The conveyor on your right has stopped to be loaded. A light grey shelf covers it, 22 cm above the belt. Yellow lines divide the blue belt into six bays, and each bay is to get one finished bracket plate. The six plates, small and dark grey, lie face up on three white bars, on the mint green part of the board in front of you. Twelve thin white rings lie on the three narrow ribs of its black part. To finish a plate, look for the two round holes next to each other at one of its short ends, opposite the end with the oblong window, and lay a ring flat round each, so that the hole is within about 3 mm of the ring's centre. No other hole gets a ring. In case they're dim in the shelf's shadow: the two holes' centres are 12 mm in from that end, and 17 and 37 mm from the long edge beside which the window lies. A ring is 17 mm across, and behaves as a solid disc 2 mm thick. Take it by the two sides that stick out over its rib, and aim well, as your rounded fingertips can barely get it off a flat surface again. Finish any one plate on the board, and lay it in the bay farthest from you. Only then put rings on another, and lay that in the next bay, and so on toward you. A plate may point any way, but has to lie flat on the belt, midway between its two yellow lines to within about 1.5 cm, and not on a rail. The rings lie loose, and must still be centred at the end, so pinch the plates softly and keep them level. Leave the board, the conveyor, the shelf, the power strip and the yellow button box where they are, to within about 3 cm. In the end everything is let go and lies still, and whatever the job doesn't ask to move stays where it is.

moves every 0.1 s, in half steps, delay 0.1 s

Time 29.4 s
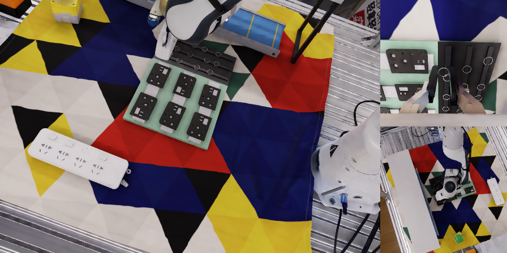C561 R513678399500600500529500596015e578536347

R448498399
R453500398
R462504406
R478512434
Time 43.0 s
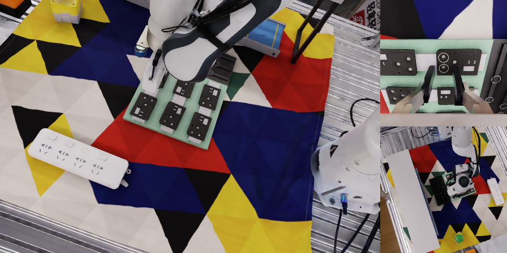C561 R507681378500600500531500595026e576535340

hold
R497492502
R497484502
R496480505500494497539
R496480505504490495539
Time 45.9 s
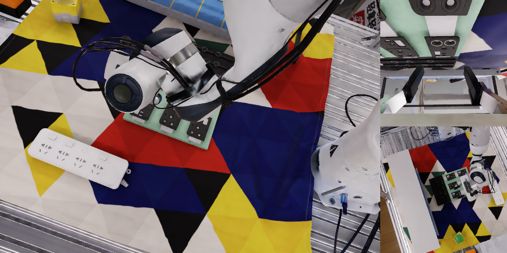C561 R507674385523566571405499531065e566540324

R496510498
R494504499
R496500501
R496498501
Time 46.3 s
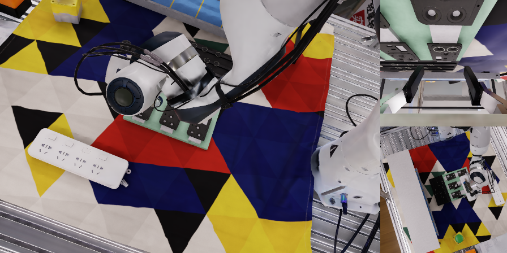C561 R508676384523567571405501530065e565541324

R496496501
R497496500
hold
hold
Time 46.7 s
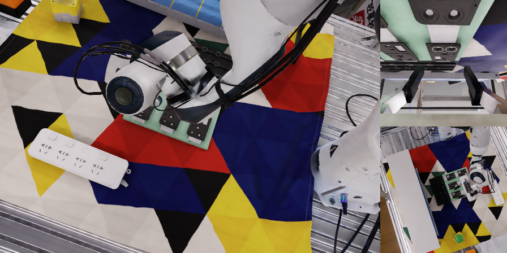C561 R507676385522567571405500530065e565541324

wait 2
R504506505
R504514509
R506526511
R506538511
R506542508
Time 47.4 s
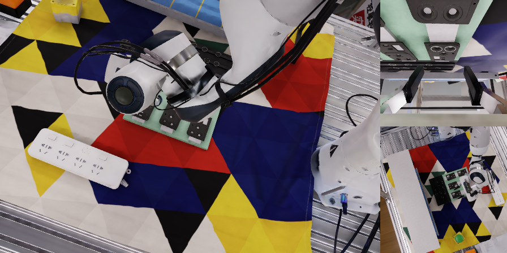C561 R507676385522567571404500529065e565541324

R504540505
R499530506
R496520505
R496514505502504503500
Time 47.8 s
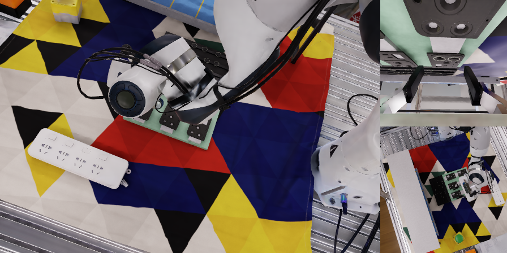C561 R508680385522567571404502528065e563543324

R496510505501504504500
R499512506501504504500
R501514504
R500514503
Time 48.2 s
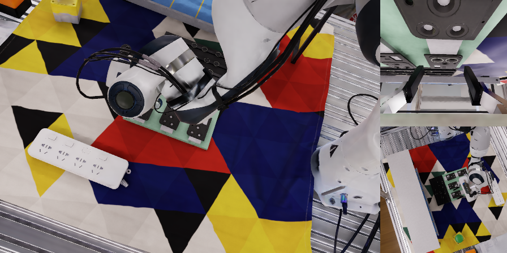C561 R508681386522567571404501529065e562544325

R500512500
R499508498
R499504498
hold
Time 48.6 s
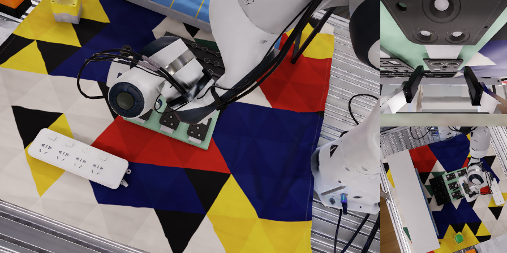C561 R508682386522567571405500530065e561545325

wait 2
R500502497500500500495
R500502497500500500495
R500502497500500500494
R500500497500500500494
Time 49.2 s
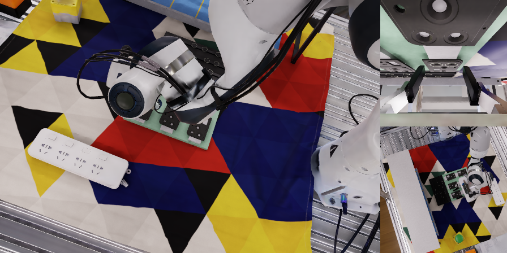C561 R508682386522567571404500530060e561545325

R502500499500500500494
R500500500500500500494
R500500500500500500494
R500500500500500500494
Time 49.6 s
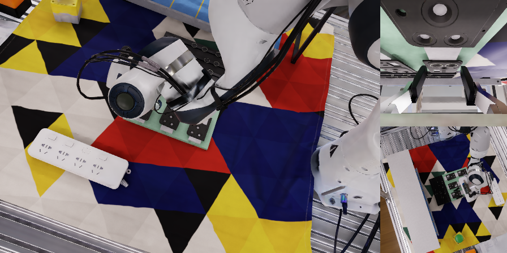C561 R508682386522567571404500530052e561545325

R500500500500500500494
R500500500500500500494
R500500500500500500495
R500500500500500500495
